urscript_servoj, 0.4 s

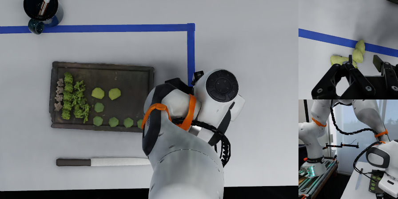R joints -1 33 -18 -127 22 157 49, 502 -196 61, 0 0 -100, 100 8 0, 54. Camera 450 -32 1117, 7 -1 -100, -15 -99 0
servoj([-0.0195, 0.5735, -0.3106, -2.2127, 0.3768, 2.7428, 0.8623])
rq_move(103)

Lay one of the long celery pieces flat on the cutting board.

servoj([-0.0111, 0.5882, -0.3436, -2.2015, 0.4271, 2.7317, 0.9996])
rq_move(102)
